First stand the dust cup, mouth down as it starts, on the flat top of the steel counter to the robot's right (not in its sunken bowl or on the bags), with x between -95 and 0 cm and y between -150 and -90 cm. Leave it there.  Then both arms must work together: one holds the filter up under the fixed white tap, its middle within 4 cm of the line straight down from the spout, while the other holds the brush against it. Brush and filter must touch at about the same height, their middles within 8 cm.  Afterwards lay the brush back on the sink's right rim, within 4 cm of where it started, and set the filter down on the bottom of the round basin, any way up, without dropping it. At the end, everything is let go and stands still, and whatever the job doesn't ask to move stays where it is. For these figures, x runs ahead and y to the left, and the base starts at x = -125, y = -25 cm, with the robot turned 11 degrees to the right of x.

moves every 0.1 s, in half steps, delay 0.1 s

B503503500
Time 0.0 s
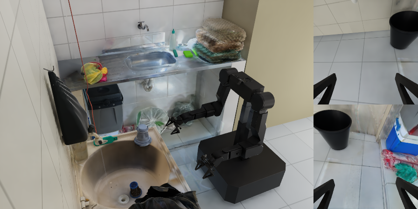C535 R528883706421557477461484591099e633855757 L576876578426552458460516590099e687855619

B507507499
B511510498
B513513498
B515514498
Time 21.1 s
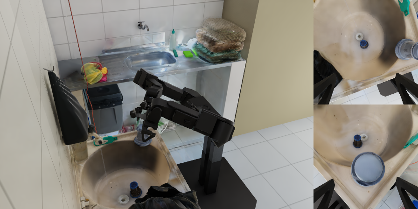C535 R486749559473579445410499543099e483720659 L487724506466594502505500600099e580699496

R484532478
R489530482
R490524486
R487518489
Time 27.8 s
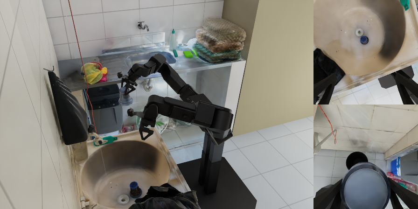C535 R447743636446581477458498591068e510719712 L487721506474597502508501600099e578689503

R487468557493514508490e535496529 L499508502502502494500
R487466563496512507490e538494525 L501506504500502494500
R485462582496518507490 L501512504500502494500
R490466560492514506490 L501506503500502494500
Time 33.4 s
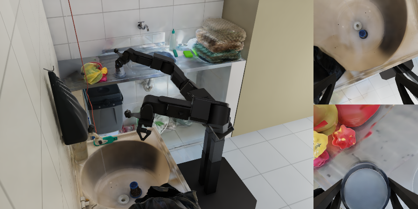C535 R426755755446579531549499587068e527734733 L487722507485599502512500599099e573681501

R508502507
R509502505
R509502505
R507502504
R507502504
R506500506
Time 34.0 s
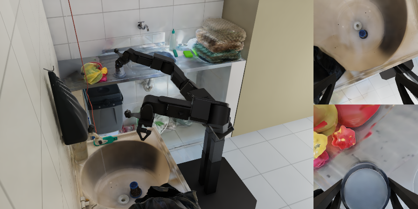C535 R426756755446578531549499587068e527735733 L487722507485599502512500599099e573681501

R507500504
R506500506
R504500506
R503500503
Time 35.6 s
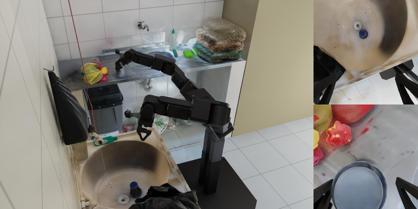C535 R428758757447579530550501587099e529736734 L487722506485599502512500599099e573681501

R502460488
R517436487
R518418485
R513422467500496506500 L500504500
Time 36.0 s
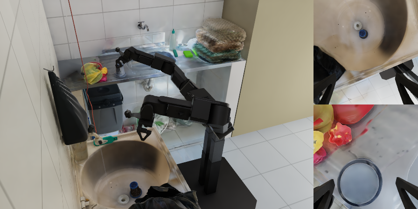C535 R430752756449580530551500586099e529735734 L487722506485599502512500599099e573681501

R505450468503494505500 L500498500
R507450460503492505500 L500502500499500496500
R509466473 L500496500
R505464479501494504500 L499492502
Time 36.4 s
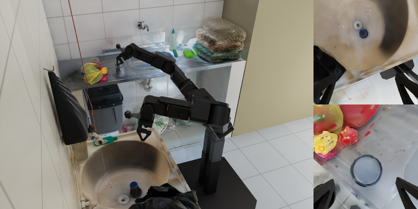C535 R431745751448580530549499587099e529734734 L487723506486599501512500599099e573681501

R512462466499492504500 L500484500
R515456444500490506500 L500494500
R510470453503490505500 L500490500
R506482468503492503500 L500490500
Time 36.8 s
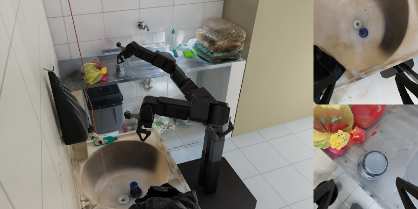C535 R433738743445579527544500590099e530733734 L487724506487599501513500599099e572680501

R508486458499490504500 L500494500501500498500
R506486462499492504500 L500492500
R509486448501488503500 L500490500
R508488446499488504500 L500494500
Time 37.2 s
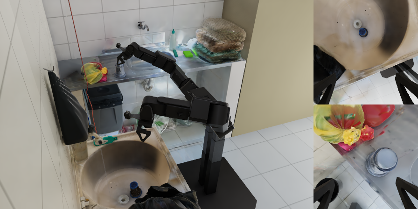C535 R434737736443578525540500592099e530733734 L487724506488599502513500599099e572679501

R506490456501488503500 L500492500
R507494454501490503500 L499492502499500497500
R510496438499488502500 L500498500
R509496448502486501500 L499494502
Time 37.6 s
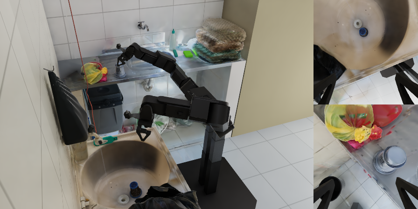C535 R434735727440577521534501594099e530732734 L487723506488599501513500599099e572678501

R506496451502488501500 L499490502
R507498441500488500500 L499496502501498498500
R507498449502488501500 L499492502
R503496440504486501500e497478497 L499492502
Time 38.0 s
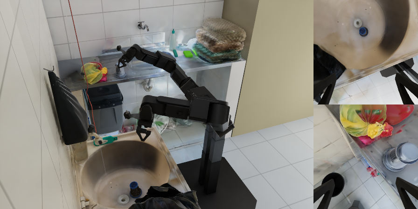C535 R435735720439577517529502596099e530731734 L487723506489599501513500599099e572678501

R505496434502486501500e493476496 L499492502499500496500
R508486420504482501500 L499498502
R507486441502486501500 L499492502
R503488442504488501500 L499490502
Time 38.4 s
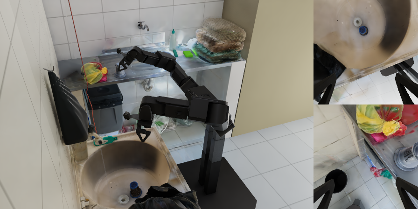C535 R436735707436576511520502598099e529728734 L487724506491600501512500599099e571677500

R506500462503492499500 L499488502
R505496449504488499500 L499492502
R505498434502486501500 L499492502501500498500
R507500416504482501500 L499500502
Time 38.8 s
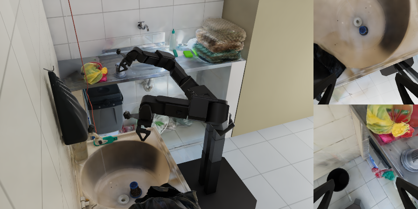C535 R436734699435576508515502599099e528725732 L487723506491600501512500599099e571676500

R509498442504486499500 L499494502
R506492445504486501500 L500490500501500498500
R507500437500486500500 L500498500
R509500448503488497500 L500492500
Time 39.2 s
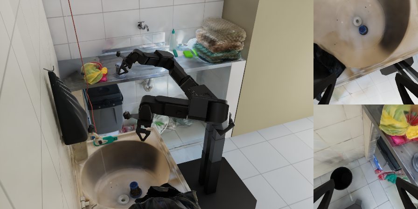C535 R437734688434575503507502600099e525722731 L487723506492600501513500599099e571676500

R505488441504486501500 L500490500499500497500
R507498437501486503500 L500496500
R510502451505488497500 L501490503
R508492444504488501500e484464484 L499488502
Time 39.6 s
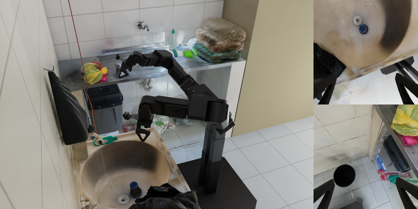C535 R438734679434575499500502600099e523719729 L487724506493600501513500599099e570675500

R509498436500488500500 L499496502501500498500
R509496448504488499500 L499492502
R509492448503488503500 L500494500
R510496440501488503500 L500498500501498498500
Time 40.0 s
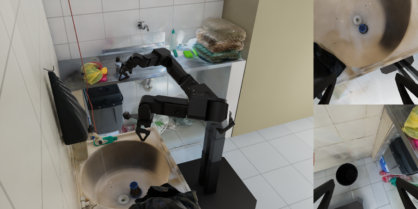C535 R438733668433574495493501600099e519712725 L487723506494600501513500599099e570674500

R509500448503490499500 L500492500
R512506441504488499500 L499494502
R510508440500490500500 L499500502499500496500
R510510451503488499500 L499494502
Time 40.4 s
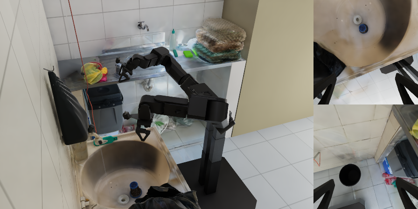C535 R439732659432573491488502599099e515709722 L487723506494600501512500599099e570673499

R514506446505488497500 L499492502
R513502437500492500500 L499486502
R510498444502490501500 L499484502
R513510448505488497500 L500488500
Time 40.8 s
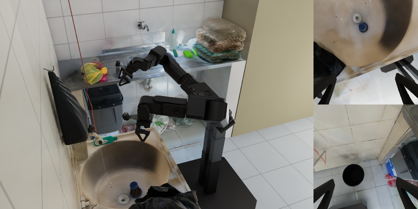C535 R439732650432572488485502599099e511706718 L487724506496600501513500599099e568673499

R510514444500492500500 L499494502
R510512451503492499500 L499492502
R514514441504490499500 L499490502501500498500
R511508442500492500500 L499494502
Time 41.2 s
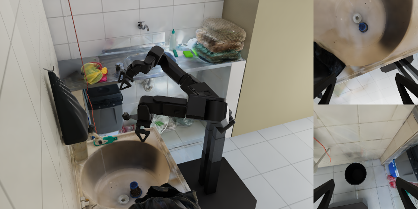C535 R441734640433573485479500598099e506703712 L487724506496600501513500599099e568673499

R515512450504490495500 L499486502
R512500447502492501500 L500488500499500497500
R512508439500492500500 L500496500
R516508446503490497500 L501490503
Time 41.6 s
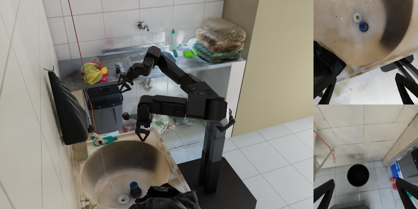C535 R441735632432572484478501598099e500701707 L487723506497600500513500599099e568672499

R515504448502490501500e467498466 L499490502
R512512445500492500500e460508461 L491520503501500498500
R514520420501488498500 L484548503
R517516417503488499500 L482568504500500494500e463538464
